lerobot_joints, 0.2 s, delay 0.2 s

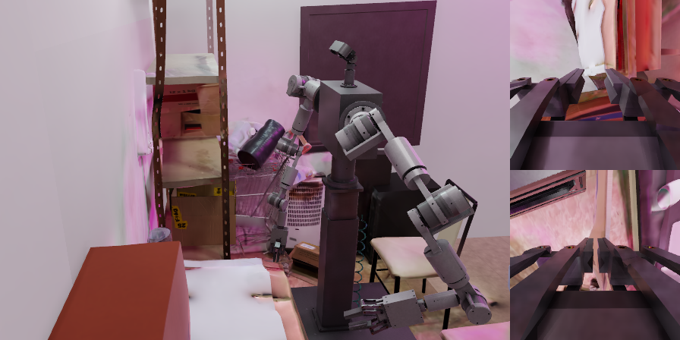R joints 105 -81 -142 -31 30 29 -28, 160 -416 -287, 10 -4 -99, 95 -31 10, 6. L joints 124 42 1 -57 92 105 -89, 106 690 164, 89 -25 -38, -36 10 -93, 31. Camera 514 1774 1060, -10 -93 -34, -99 11 0
{"right_j1.pos": 104.8, "right_j2.pos": -81.0, "right_j3.pos": -142.4, "right_j4.pos": -31.1, "right_j5.pos": 30.4, "right_j6.pos": 28.5, "right_j7.pos": -27.6, "right_grip.pos": 8, "left_j1.pos": 123.8, "left_j2.pos": 41.7, "left_j3.pos": 0.5, "left_j4.pos": -57.2, "left_j5.pos": 92.2, "left_j6.pos": 104.6, "left_j7.pos": -89.2, "left_grip.pos": 42}

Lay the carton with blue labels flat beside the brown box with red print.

{"right_j1.pos": 105.3, "right_j2.pos": -81.4, "right_j3.pos": -143.2, "right_j4.pos": -28.7, "right_j5.pos": 32.6, "right_j6.pos": 26.6, "right_j7.pos": -29.5, "right_grip.pos": 0, "left_j1.pos": 123.8, "left_j2.pos": 41.7, "left_j3.pos": 0.5, "left_j4.pos": -57.2, "left_j5.pos": 92.2, "left_j6.pos": 104.6, "left_j7.pos": -89.2, "left_grip.pos": 43}
